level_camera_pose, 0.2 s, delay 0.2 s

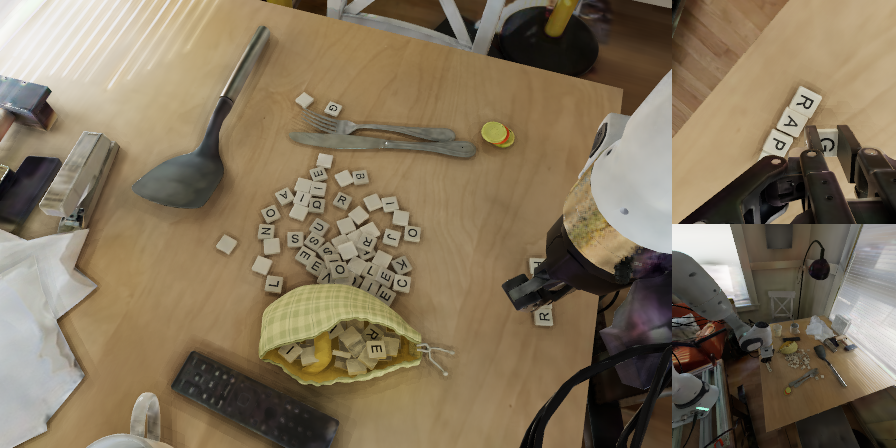R 213 494 165, 1 100 1, -92 1 -40, 17. Camera 539, -1 89 45, 100 1 0
R553623291501600501408501460017

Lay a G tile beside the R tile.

R556624285500600500400500498000
